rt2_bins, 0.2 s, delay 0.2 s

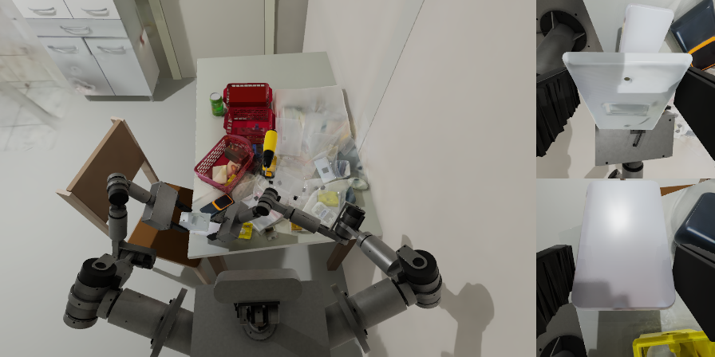R 342 174 77, 9 66 -75, 95 -28 -13, 67. L 334 267 195, -5 -50 -87, 100 -10 0, 69. Camera -148 -11 1242, 53 -3 -85, -4 -100 1

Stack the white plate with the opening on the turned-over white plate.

0 125 131 124 125 119 140 159 128 128 128 128 128 128 156
